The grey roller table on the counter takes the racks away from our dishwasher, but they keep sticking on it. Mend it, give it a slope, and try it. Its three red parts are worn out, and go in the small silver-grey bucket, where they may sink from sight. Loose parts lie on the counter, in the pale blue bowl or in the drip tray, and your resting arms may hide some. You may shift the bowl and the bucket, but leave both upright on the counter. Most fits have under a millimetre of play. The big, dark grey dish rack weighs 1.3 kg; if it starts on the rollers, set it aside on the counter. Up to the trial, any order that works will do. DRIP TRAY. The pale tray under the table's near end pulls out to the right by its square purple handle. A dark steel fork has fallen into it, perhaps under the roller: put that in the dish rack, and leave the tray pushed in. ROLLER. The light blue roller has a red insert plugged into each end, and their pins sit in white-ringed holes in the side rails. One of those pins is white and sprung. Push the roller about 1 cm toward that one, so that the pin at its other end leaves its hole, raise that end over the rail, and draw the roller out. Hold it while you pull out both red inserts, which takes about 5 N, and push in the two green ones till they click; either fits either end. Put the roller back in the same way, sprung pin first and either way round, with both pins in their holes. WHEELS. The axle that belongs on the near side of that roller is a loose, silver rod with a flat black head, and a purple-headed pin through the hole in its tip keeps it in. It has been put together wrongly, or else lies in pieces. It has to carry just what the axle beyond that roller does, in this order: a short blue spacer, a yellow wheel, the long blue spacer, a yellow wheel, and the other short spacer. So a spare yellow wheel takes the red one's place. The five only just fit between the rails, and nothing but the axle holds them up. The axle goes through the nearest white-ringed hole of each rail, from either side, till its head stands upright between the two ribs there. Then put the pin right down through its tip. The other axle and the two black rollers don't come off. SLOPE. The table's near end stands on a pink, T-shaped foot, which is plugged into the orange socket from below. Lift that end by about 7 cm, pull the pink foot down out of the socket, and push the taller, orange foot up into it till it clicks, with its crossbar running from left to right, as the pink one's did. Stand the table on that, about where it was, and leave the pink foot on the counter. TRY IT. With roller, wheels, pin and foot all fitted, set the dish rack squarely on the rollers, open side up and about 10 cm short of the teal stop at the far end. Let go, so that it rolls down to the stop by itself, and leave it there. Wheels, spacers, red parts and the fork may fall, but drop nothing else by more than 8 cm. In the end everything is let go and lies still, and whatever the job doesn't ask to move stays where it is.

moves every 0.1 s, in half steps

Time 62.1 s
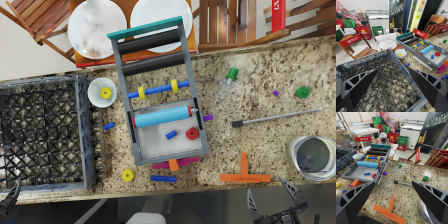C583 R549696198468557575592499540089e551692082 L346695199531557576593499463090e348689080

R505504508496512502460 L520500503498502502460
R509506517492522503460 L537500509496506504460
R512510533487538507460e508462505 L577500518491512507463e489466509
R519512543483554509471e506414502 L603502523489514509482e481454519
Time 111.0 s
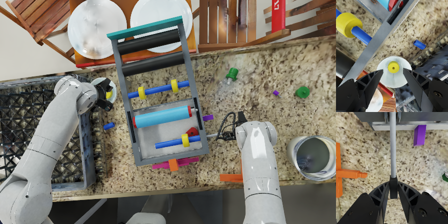C583 R543755233500600500480500598016e535639174 L407748267498600504436502423059e392648194

L448556530498518502500
L463540517498510502500
L483518507500506502500
L492508499e508502501
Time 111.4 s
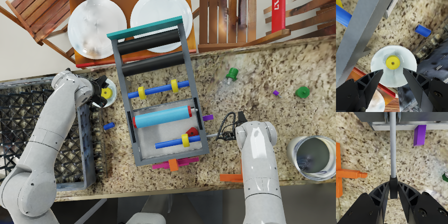C583 R543755233500600500480500598016e535639174 L401755271497600504432501427059e391655198

hold
hold
hold
hold
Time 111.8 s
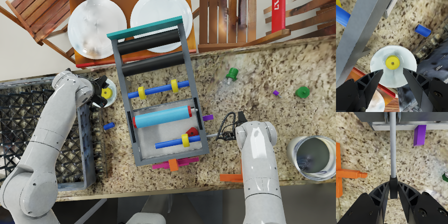C583 R543755233500600500480500598016e535639174 L401755271497600504432500427059e391655198

hold
hold
hold
L498514500
L498528500
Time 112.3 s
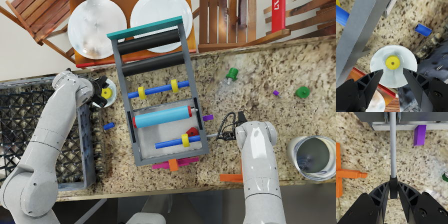C583 R543755233500600500480500598016e535639174 L401756271497600504431501428059e392656198

L498548498
L498560500498500502500
L496558498
L496550500
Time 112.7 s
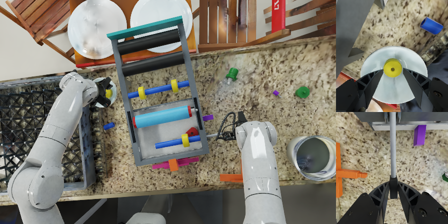C583 R543755233500600500480500598016e535639174 L401766271497600503430500428059e393661200

L496538502
L496532502
L496518500
L496508500
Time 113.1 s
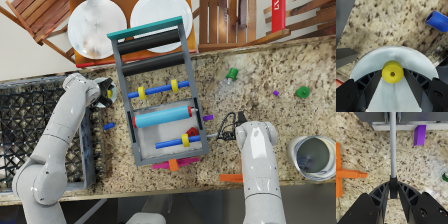C583 R543755233500600500480500598016e535639174 L401771271496600503430499428059e393665201

hold
hold
hold
hold
hold
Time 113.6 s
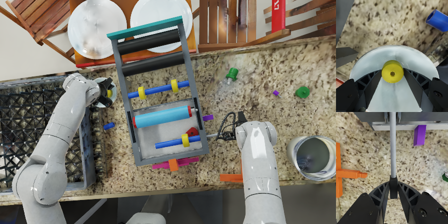C583 R543755233500600500480500598016e535639174 L401771271496600503431499428059e393665201

hold
L500500500500498500460
L500500500500500500460
L500500500500500500460
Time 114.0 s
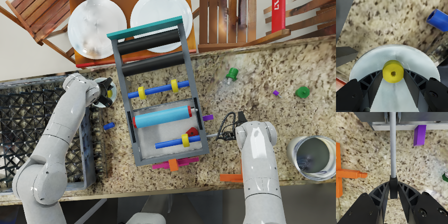C583 R543755233500600500480500598016e535639174 L401771271496600503431500428052e393665201

L500500500500500500460
L500500500500500500460
hold
L500478500
L500458500
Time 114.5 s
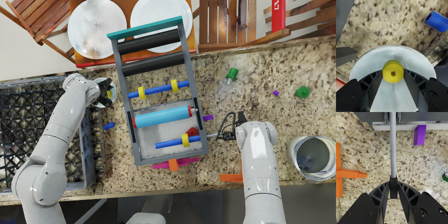C583 R543755233500600500480500598016e535639174 L400771270495600503431499428052e393664201

L502414498
L504384494
L507396452502498496490
L511424405500496496490
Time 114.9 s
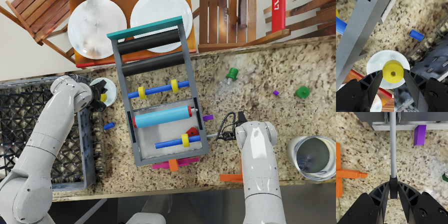C583 R543755233500600500480500598016e535639174 L401752263496600502432499427052e390648193

L507454376498494498490
L507470374500494496490
L505502374500494496490e489430429
L505522378500494498490e496448442
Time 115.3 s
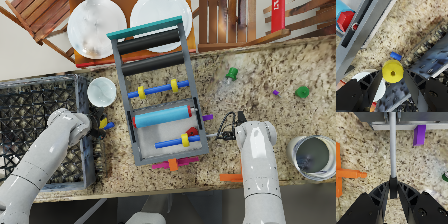C583 R543755233500600500480500598016e535639174 L403749240499600501435500424052e386632181

L502556392
L505580410500496498490
L501584436
L499576458
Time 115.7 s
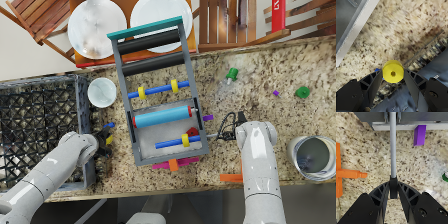C583 R543755233500600500480500598016e535639174 L404765222500600502437501422052e386632180

L499556482
L499542492
L500522500
L500508500
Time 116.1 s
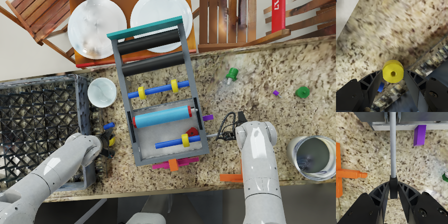C583 R543755233500600500480500598016e535639174 L404772219500600501437500422052e386636184

hold
hold
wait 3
L500500502500500500517
L500500502500500500517
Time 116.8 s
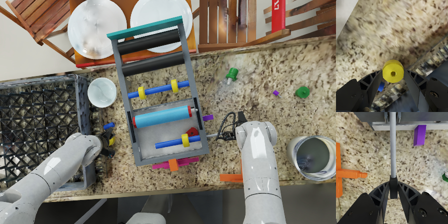C583 R543755233500600500480500598016e535639174 L403772220499600501438500422059e387636184

L500498500506502504514
L500498500511506511500
L500494500521514520500
L500494502528518526500
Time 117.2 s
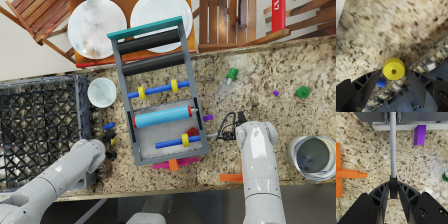C583 R543755233500600500480500598016e535639174 L403772221489598514433503426067e393635184

L500496496532522530500
L500500494534522533500
L501506490534522535500
L501512488532522534500
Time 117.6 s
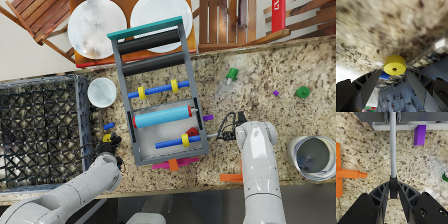C583 R543755233500600500480500598016e535639174 L402771223470585543422505437067e408637185

L503518484526520528500
L503518484522518526500
L501514486513512519500
L503514486507508511500
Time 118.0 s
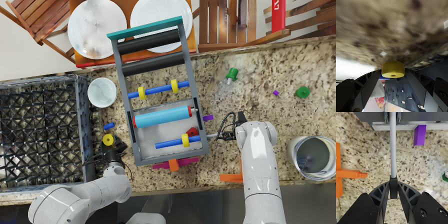C583 R543755233500600500480500598016e535639174 L403772222463572559415501447067e418646190

L500506496504504504500
L501508492e518502495
L500502496e517498491
hold
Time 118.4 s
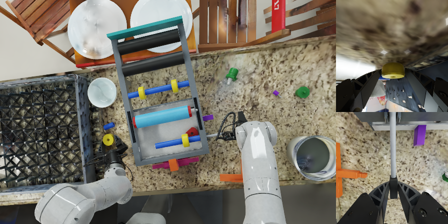C583 R543755233500600500480500598016e535639174 L403773221463570561415500448067e420648190

hold
L498502498
hold
hold
